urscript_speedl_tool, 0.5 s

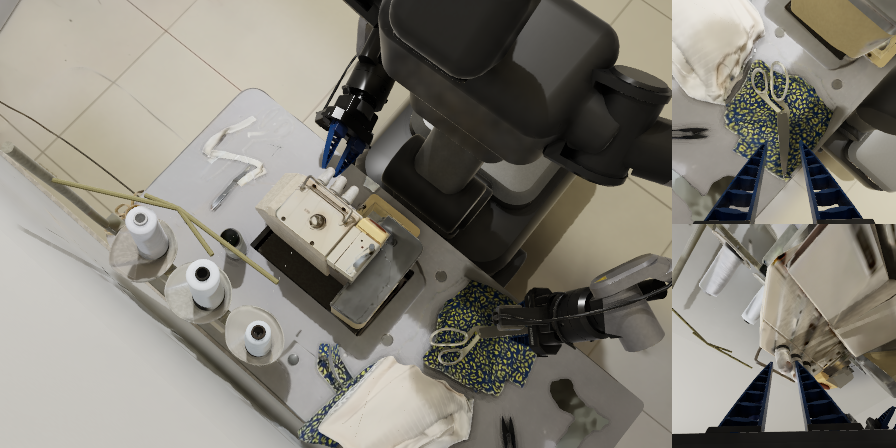R -8 1230 441, -42 0 -91, 63 72 -29, 29. L 343 1295 140, -43 90 -2, -5 0 100, 39. Camera 1410, 0 97 26, 100 0 0

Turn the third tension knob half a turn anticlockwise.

speedl(in_tool([0.000, 0.001, 0.001, 0.00, -0.01, -1.16]), a=5) # right
rq_move(224) # right
speedl(in_tool([0.000, 0.000, 0.000, 0.00, 0.00, 0.00]), a=5) # left
rq_move(153) # left
